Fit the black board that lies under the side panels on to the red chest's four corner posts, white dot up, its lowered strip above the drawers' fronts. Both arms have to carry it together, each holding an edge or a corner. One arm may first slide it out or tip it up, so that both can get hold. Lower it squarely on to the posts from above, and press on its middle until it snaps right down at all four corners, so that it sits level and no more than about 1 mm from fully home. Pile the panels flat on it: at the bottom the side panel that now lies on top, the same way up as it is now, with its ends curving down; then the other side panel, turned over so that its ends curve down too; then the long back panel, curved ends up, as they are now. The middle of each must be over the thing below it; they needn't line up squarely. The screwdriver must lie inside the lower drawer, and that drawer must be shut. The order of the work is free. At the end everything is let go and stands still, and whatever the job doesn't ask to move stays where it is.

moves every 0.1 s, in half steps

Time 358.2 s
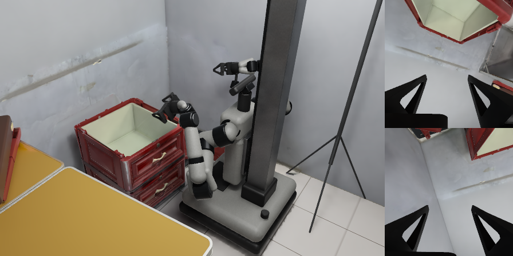C534 R535697684425535555435472429089e626744663 L460698582423536553457531415089e511745502

R498504514488498504475 L497516495504512495460
R494506529474494509475 L492530489507526493460
R488518555451488518487 L478554483516542484460
R485522572436486524500 L471574486519556479464
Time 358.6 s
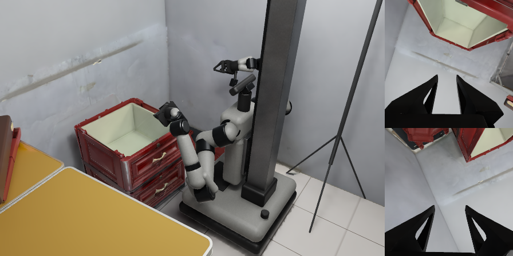C534 R533700691419541542442452434064e626745663 L458707581442538572440540431033e512750503

R474538585424492532500 L459588529523560474480
R464546584420494535500 L453582572525558473494
R456560576418498536500 L458564613520546473500
R452560571416504538500 L464536629514532475500
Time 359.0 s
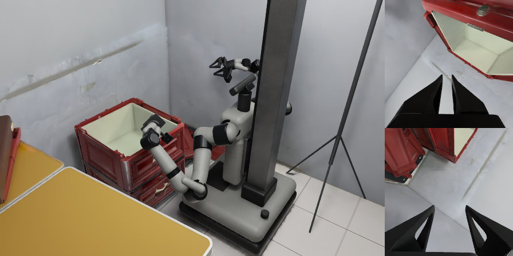C534 R525710707408536517461413471064e626748663 L449725598482535592432563463019e502755510

R446568556417504535500 L471518641510520476500
R444574552416506533500 L480518647504514478500
R452576549416508533500e491520504 L494512649498504480500
R455582544416508530500e487522506 L504508650493498480500
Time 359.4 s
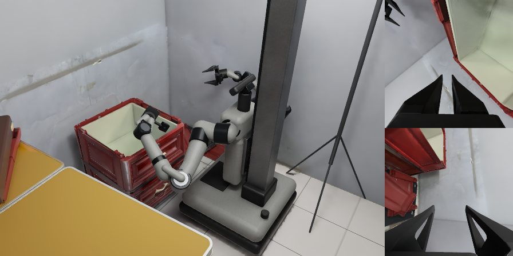C534 R514727716402520504482406529064e626751663 L446731628496535594445578469019e486746516

R470580544417510532500 L521504647490492483500
R476582542417512532500 L527500645487488485500
R489596543415516529500 L546494644486484483500
R494604536415518526500 L555492643486480483500
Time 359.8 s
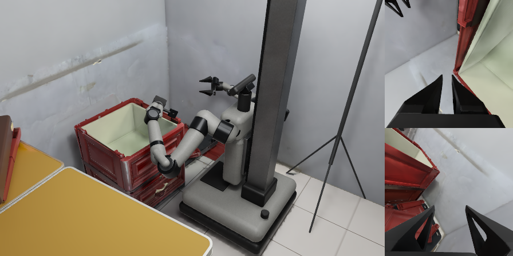C534 R509743721400503504501432573064e624755663 L452737654495547588458579456019e475740528

R502606530415522526500 L571504634482474481500
R507612527416522523500 L585520626480472480500
R512616521416524523500 L597538605479468478500
R514620517416526523500e483558448 L599556591477464477500
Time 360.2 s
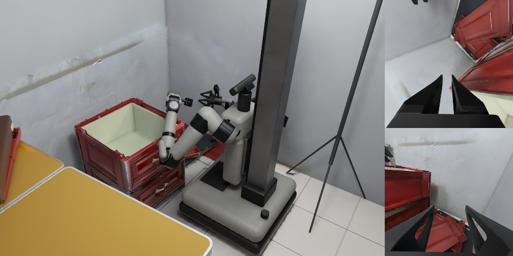C534 R510767725403492522523493597064e623764656 L471747680484565574484573433019e475750557

R517622510416528523500e480560441 L592586564475462476500
R519624509415530522500 L585602547478460476500
R521626502416530520500 L563622524481460477500
R523632494416530520500 L547646508481462477500e546538541
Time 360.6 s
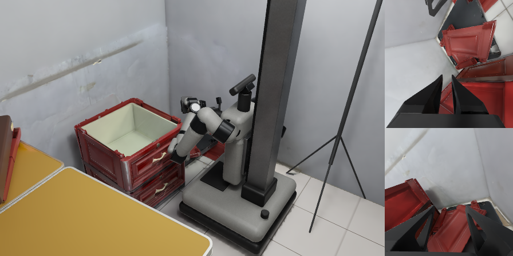C534 R513790726411496545537551578064e619774645 L487770688477579557515561422019e484759573

R526638484415530519500 L523648494481464477500e541534523
R530642476414530517500 L507650485478466479500
R540642464415532519500 L494650475478466479500
R548642451415532519500 L497652468475468479500
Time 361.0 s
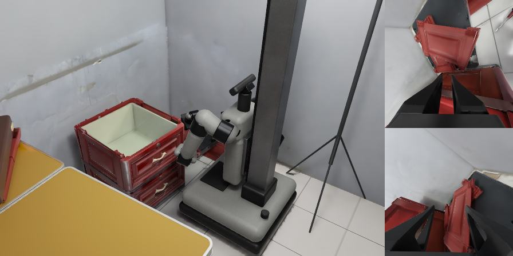C534 R520815722422514561538588527064e615780633 L487801683478590537541543420019e492765577

R562638431420532518500 L490652458472466478500
R569630421424530517500 L485648454471466476500
R551624437447522511500 L484638447471466476500
R531620461467512506500 L487634443470466475500
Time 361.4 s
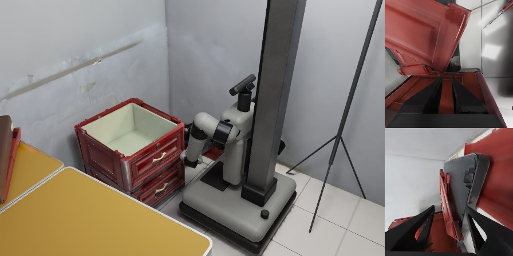C534 R533841711432535564530593480064e613783622 L483831673486598512563518425019e499770580

R504598485485504503500 L494604453476474480500
R488574501495500503500 L496576466482480486500
R482534506 L500534490493490493500
R487508499 L501508502499494496500e497494510
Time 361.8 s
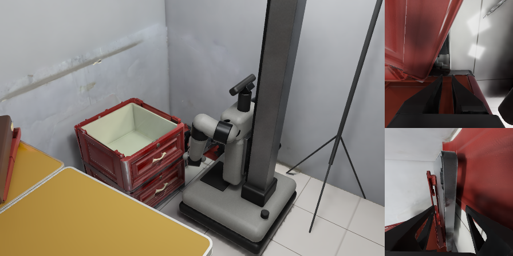C534 R534854711433538564529593476064e609784624 L482844666494600499572504431019e502772583

R489498495 L503498505
R489500495 L497498502
R489500495 L496500501
R489500495
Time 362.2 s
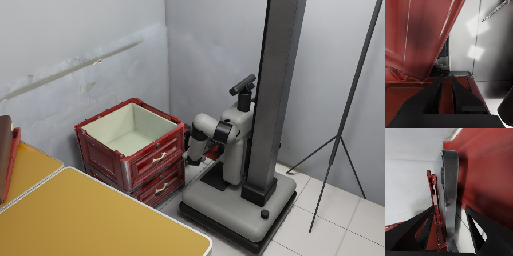C534 R533854711433537564529593476064e609784625 L482844667495600500573504432019e502771584

R492500496
R496500498
hold
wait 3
R488510511501500502500 L500514500
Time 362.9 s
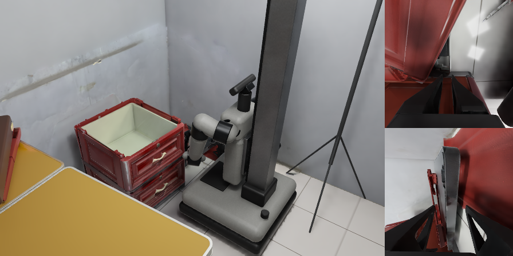C534 R532854711432537563528593476064e608785626 L482844667494600500573505432019e502771584

R479520522502498503500 L501528502
R466516534 L506540501
R461508542 L513544501
R454502542502500503500 L513544501499498496500
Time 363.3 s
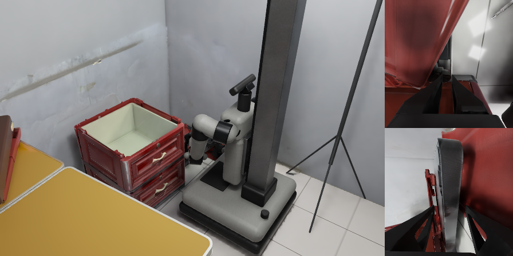C534 R525857717431535563527594477064e601786633 L481851667493600500574505433019e504771587

R454504542 L510542503
R456504539502500503500 L511540505
R457502540 L513540505
R474500526503500500475 L510524503500500497480
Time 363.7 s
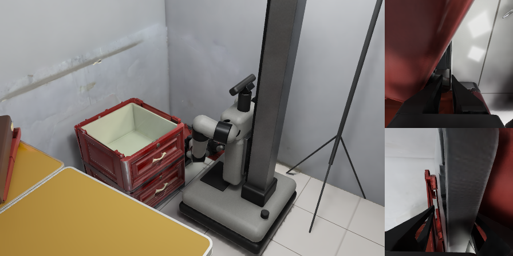C534 R517858724430533563525594478059e592786640 L482859667494600499575504434013e507771590

R490498510503500500475 L508508501502500499480
R502502499500502500486 L503498505502502499492
L501498504
L501498504
L502498506
R498490501502500503490 L502492506
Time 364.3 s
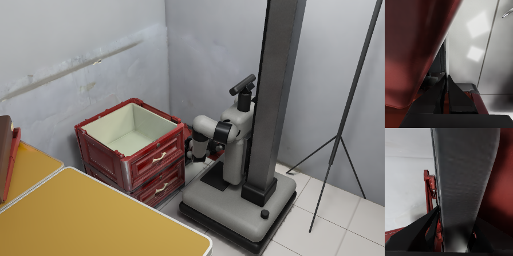C534 R517859724430533563525594479044e591786641 L482860667495600499575503434004e507771591

R497484502505500507490 L502484506499500498496
R498478504510500510490 L500476507498500497496
R496474505511500512490 L499470508497500495496
R495472506512500513484 L499470508498502494496
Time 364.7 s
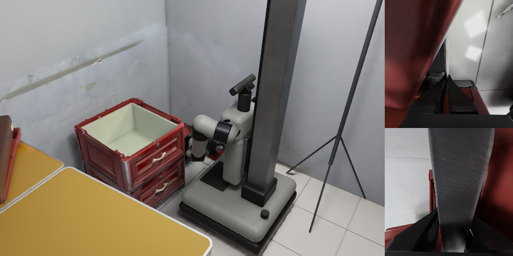C534 R517856724429527565520596483038e592786640 L482857667497600497575500434004e506771591

R495472506512500513487 L499470508498500494496
R496478505510500510465 L497474507
R498482504507498507467 L499478506498500497496
R500486503506498505468 L499484506
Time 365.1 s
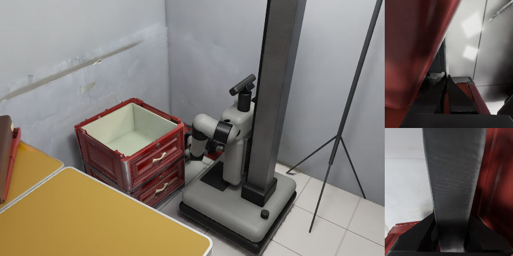C534 R516852724427518566513598488032e592786639 L482853667501600494575495434004e504769591

R497490502505498504468 L499486508
R498492504 L499490508
R498492504 L499490508
R498492504 L499490508
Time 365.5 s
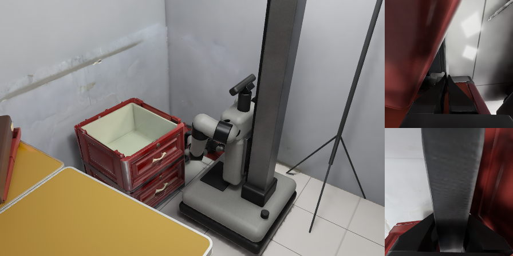C534 R516852724427517566513599489032e592786639 L482853667501600493575495434004e504769591

R498492504 L499490508
R498494504 L497492510
R498494504 L499494508
R500496503 L499494508
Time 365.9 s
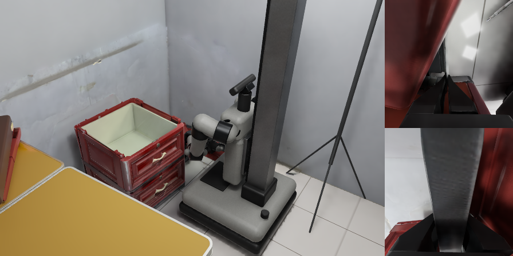C534 R516852724427516566512599489032e592786639 L482852667501600493575495434004e504769591

R498496501 L499494508
R498496501 L499494508
L500494507
L500494507
L499496506
L499496506
L499496506
L499496506
L500498503
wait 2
R500486514502498503490 L506484513502498503496
R503470528502494506490 L513468522505496507496
R501446543505492511490 L521444537507492510496
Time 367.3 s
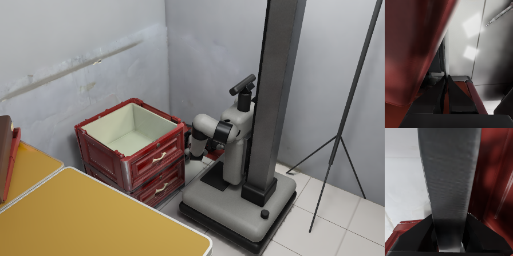C534 R517850726425515565511599490032e593786640 L483850668499600495576497435005e504769591

R501430556509490516490 L524430547509490513495
R497418554510492520490 L518420546509492516495
R495412548510494525490 L511414543508496519495
R493412535512496523490 L503414532508498519495
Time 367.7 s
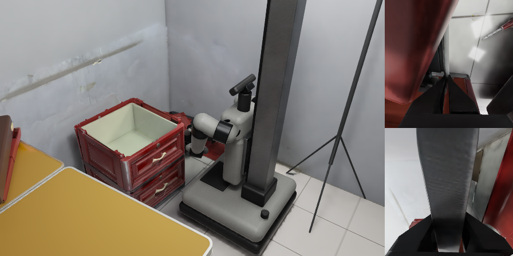C534 R517837735421504561501600495033e594783646 L487836676488599499579509439005e505767594

R493412525511498522490 L502418523507498517495
R492408516513500518490 L498420514510498515495e465464506
R494410509513500515490 L499424508513500511495e458462500
R496406505511500509490 L496424505512500506495
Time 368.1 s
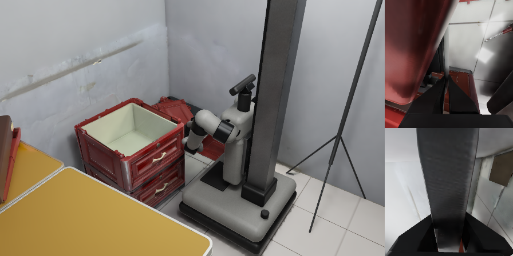C534 R516817739420489560489599504033e598783645 L487818679477597508578523442005e499760595

R498402504511500505490 L498422504510500503495
R500398500510500503490 L498416504508500501495
R498390501510502503490 L495408503508500501495
R498390497503502505490e503508473 L493396500504502502495e443400513
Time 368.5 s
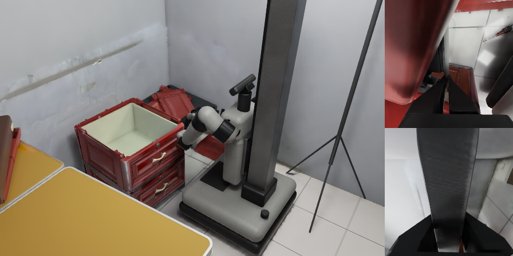C534 R516797739421485559489599510033e602783641 L487802680476596513578527443005e491750595

R499392496499504506490e493510473 L490388497e442370519
R499394491494504509490 L488376496495504506495
R501392492494506509490 L489370498493504507495
R499390488494504509490 L488366496495502506495
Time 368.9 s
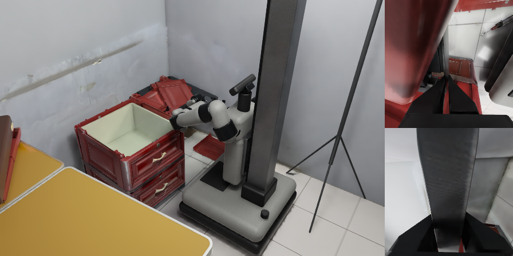C534 R516781738422486561487599507033e601785637 L486782678474596510576527441005e483726598

R492390486494502509490e468510486 L486370490496500505495
R486392480496500508490e464510491 L483378480497498502495
R478392476497498507490 L481380474498496501495
R472396468499494506490 L482392464501492502495
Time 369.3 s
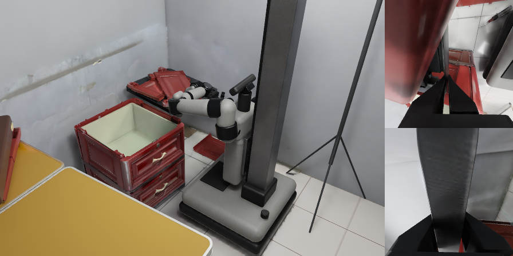C534 R514759732422487561485599502033e597786635 L483758673471596506575526440005e482701595

R468402462502492506490 L482402454503488500495
R460428450502486506490 L483426441504484502495
R451444442502482506490 L484442426503480500495e518402443
R446462435501480504490 L485458417504478499495e512422437
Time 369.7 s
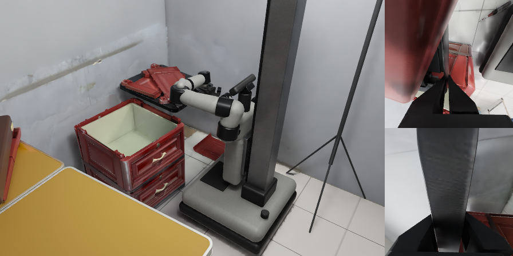C534 R508750725418486556484599502033e596786637 L481748664469595504579528445005e485684588

R447470432503478505490 L490470417505476497495
R450480437502478503490 L493482421507476495495
R451482439501478504490 L497484426507476495495
R454482442501480504490 L498486432507474495495e524450444
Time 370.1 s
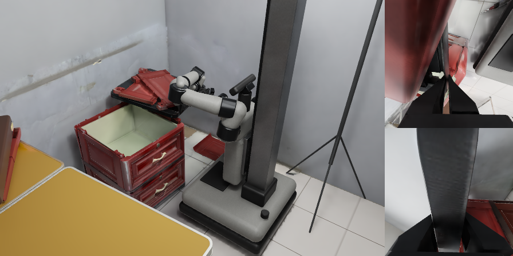C534 R496747710410486541484599500033e599784640 L481746645468595500586529458006e486675577

R454482442502478503490 L498486435505472494495e553426443
R452480443502476503490e507486537 L500484438505470494494
R449474446504476502490e504482547 L498480442508470497494
R446474448505476504490 L496484449510470497495
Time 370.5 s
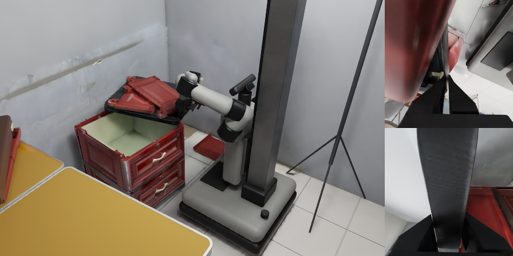C534 R486747698404487525486599498033e599782646 L482747631471595495593527474006e496663568

R442474450505474504490 L494486453510470497494e562454456
R436472455505474504490 L492488461511470495495e565458464
R431472456507472503490e475464575 L489484464512468496494
R427470459508472504490e470452585 L486488473514466495494
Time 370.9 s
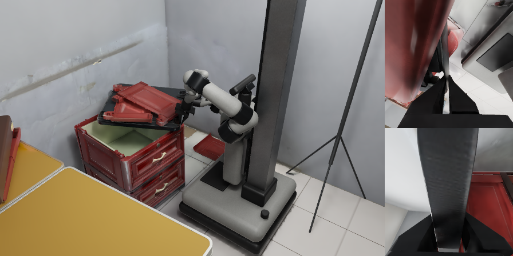C534 R473746687401489505489599498033e595778656 L483748621473596492596526493006e506657563

R423468461510470503490 L485492479515466494494
R421466465508472501490 L481490484515466494494e543482484
R422464467508474501490 L477488489517468496494e549480490
R442474480505482504490e456454551 L474490499514476500494
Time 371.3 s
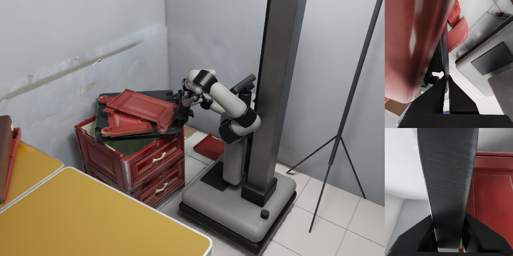C534 R459745678402493484492600502033e586769669 L481749615479597493596522514006e513654561

R459484490502488506490e472462537 L476498505510484500494
R478502501502496506490 L481508508509490499494e516496513
R489514505 L484516509507492500494e518496519
R495520506 L487518509506494501494
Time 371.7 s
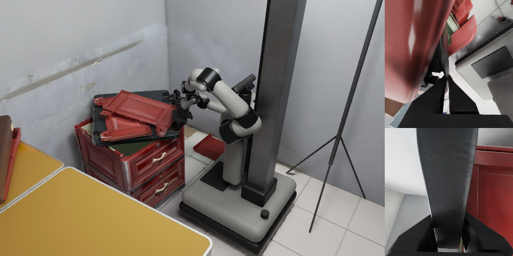C534 R455745676403490480488599505033e583765673 L480752615478597494595523519006e516653563

R496534505 L489526508506496498494
R498534504493500497490e507500500 L491520509508496497494
R501538504491500494490e508498501 L494516509507496495495
R502540503490500493490 L497512510505498494495
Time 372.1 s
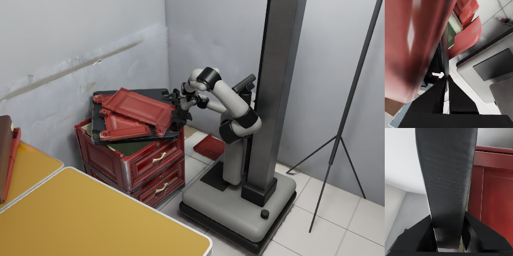C534 R454743676403486479485599508034e582765673 L479753615475597495595525520006e516653564

R502540503490502493490 L496512508505498494495
R502540503489502491490 L496512508505498494495
R502540503489500491490 L496510508505498494495
R502540503489500491490 L496510508505498494495
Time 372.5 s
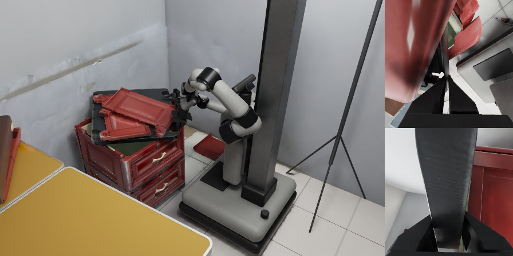C534 R454743676403486479485599508034e583765673 L479753615475597495595525520006e516653564

R502540503490500493490 L496510508505498494495
R502540503490500493490 L496510508505498494495
R502540503489500491490 L496510508505498494495
R501540504489500491490 L496512508505498494495
R502540503490500493490 L497512507505498494495
R502540503490500493490 L496510508505498494495
R500538503489500488490 L497502507505496489495
R500536503487500485490 L497494507502496486495
R498534501486500480490 L499488506500496483495
R500526500487500482490 L496484505501496484495
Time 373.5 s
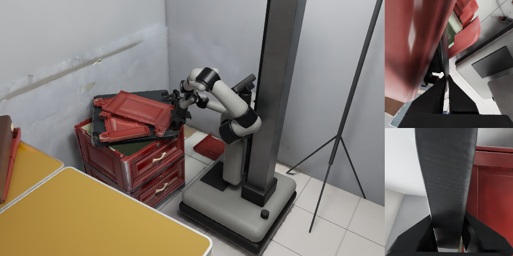C534 R454746677402492480491600504033e582764674 L479752615480598492596521519006e515654565

R501522502489500488490 L497490507504496488494
R500516503493500493490e506490508 L497496507506494491494e498500497
R500514503495500496490e505492507 L497500507507494493495e499500498
R500512503 L500500507505496494495
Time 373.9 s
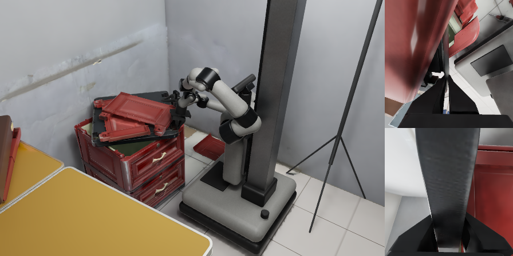C534 R454747677402495479495600503033e583763675 L479751615482598492596519519006e515654565

R500514503 L497500507505496494495
R500512503 L497500507505496494495
R500512503 L499500506505496494495
R500510500 L499500506
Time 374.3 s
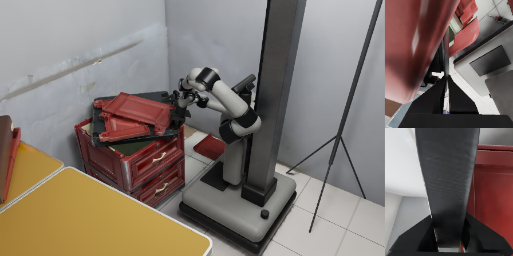C534 R454747677402495479495600502033e583763675 L479751615484598492596518520005e515654564

R500508500 L499500506
R500508500 L498500504
R500506500 L498500504
R500506500 L498500504
R500506500 L499502506
R500506500 L499500506
R500506500 L498500504
R500506500 L496500505
R500506500 L498502504
R500506500 L498500504
R500506500497502500516 L499500506503498498514
R500506500497502500516 L499502506503498498513
R500506500499500498514 L498500504503498498511
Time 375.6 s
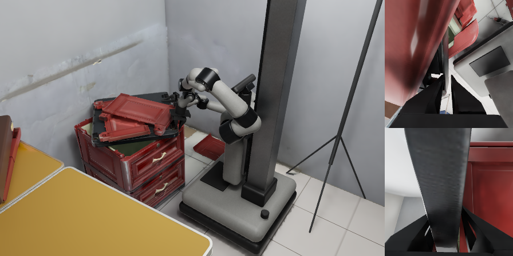C534 R454748676402495479495600499046e583763675 L479751616484598493596517520016e515654564

R500500507
R500496507
R501498504
R501500504
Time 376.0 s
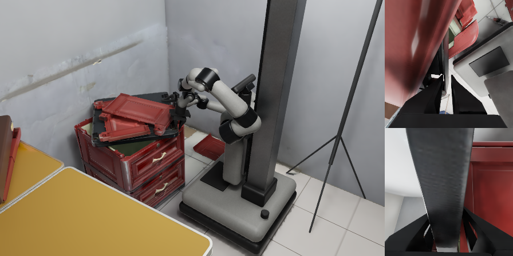C534 R454748676402494479494600499047e583763675 L479751616484599493596517521017e515654564

R507500503502514499500 L501474502
R514500500500526500500 L504448502
R524506493498536501500 L500420503500498497500
R529514492497540500500e534526471 L497408500500496493500
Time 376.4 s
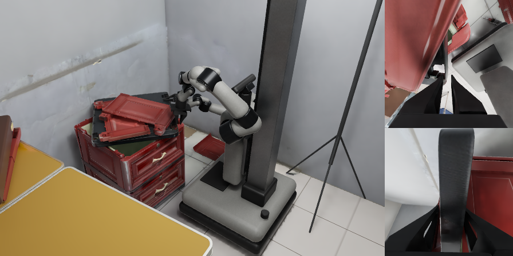C534 R456746677400494495494600502047e586767671 L480743616488599493597514521017e517653562

R529510482496540501500e527516479 L465400493510492476500
R530508486499540498500 L439396487519490462500
R526510491499536498500 L390430470537484469500e398552405
R523506491497532500500e499504491 L367470458545484480500e426554400
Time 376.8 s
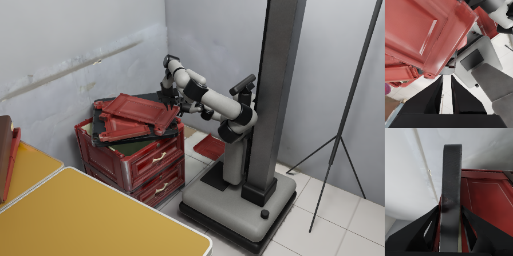C534 R461747675403493523494600504047e589771666 L470722617505600507597493524017e503658550

R513502494496518501500e500484514 L363488455540488494500
R505496497 L366486460532488504500
R501496504 L366494460527490510500
Re504472527 L362498461522492514500
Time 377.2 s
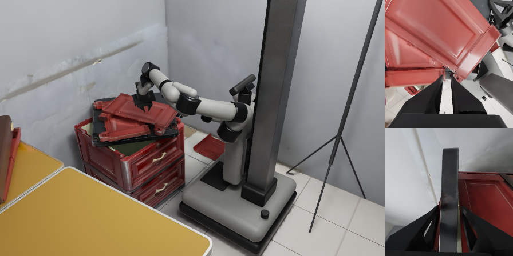C534 R463748674405494531495600502047e589769667 L442720609503595532595488528017e496665537

Re504462534 L362504458519494516500
L362506458516496518500
L367514458513498518500
Re503464528 L367520458511498519500
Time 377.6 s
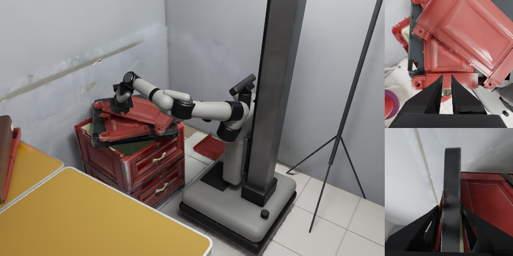C534 R463747673405493531493600502047e589765672 L410720600488589544595498530017e490671537

R502504499e503454535 L369536458508500519500e452548505
R502500506 L374548457506500518500e447556508
R502498506 L389580458503502515500
Re499462526 L400602456500500510500
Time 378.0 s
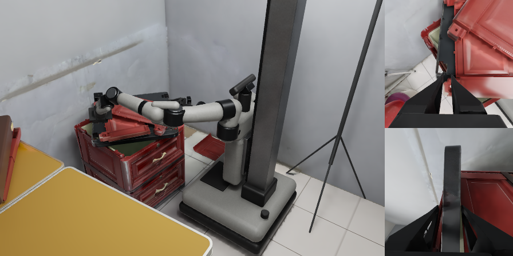C534 R463747673405493530493600501047e589760675 L385729591476584548595509530017e481681538

Re499454530 L428588475500502507500
L451564493499504506500
R501498504 L477530502
L492506503
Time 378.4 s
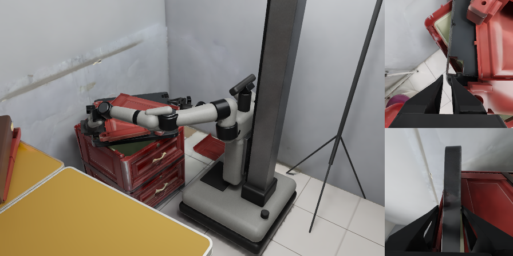C534 R463747674405493530493600502047e589756678 L376741588474584548595512530017e475688543

L499496506
L499496506
L499494506
L501494504
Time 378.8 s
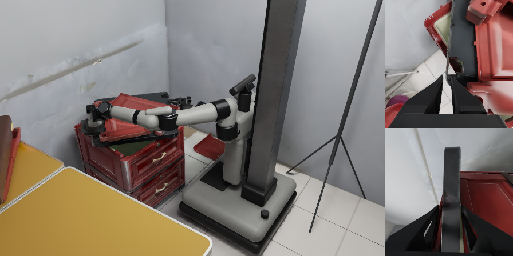C534 R463747674405493531493600502047e589755678 L376741588475584548595512529017e475688543

L500496503
hold
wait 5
L495514511
R502500499502500499500 L491528521498502501500
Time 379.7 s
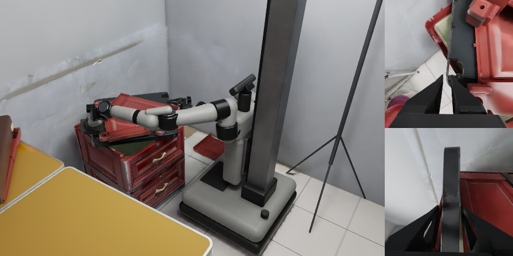C534 R463747674405493531494600502047e589755679 L376741590474584548595513528017e475688544

L488540528497504500500
R502502499502500496500e497470517 L487552526
Re497466520 L487548524496502498500
R501496504 L490546524
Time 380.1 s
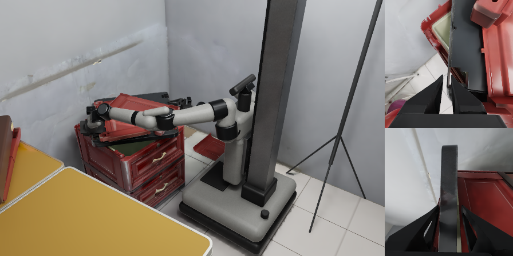C534 R463748673405495530496600502047e589751680 L372748595474584547595514526017e472692550

R501494504 L497530517
L501518504
R501498502502500499460 L499508496499498498483
R501500502502500499460 L498506494499498498483
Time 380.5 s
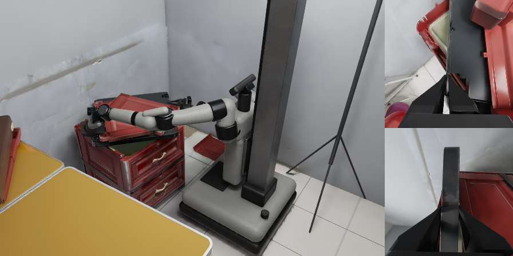C534 R463748673405495530496600503033e589750681 L372750597475585547596514525006e471694552

R500500500500500500467 L498506494499498498494
R500500500500500500468 L499506496
R500500500500500500468 L499506496
R500500500500500500468 L499506496
L499506496
L500506497
L500504497
L500504497
L500504497
L500504497
L499504498
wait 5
L500504497
R502484499 L500482497
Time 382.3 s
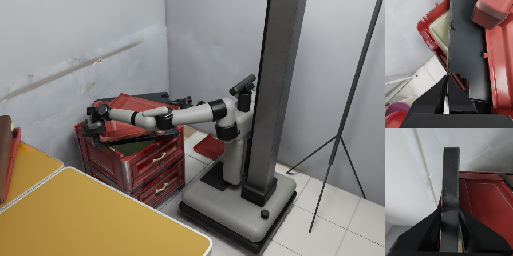C534 R463748673405495530496600503033e589750681 L372750597476585547596513526004e471694553

R502468499497500500490 L500460497496500501496
R492458506497494500490 L510446483496494501496
R479444512498486504490 L517434468498486504496
R462452519502474506490 L532440448502476506496
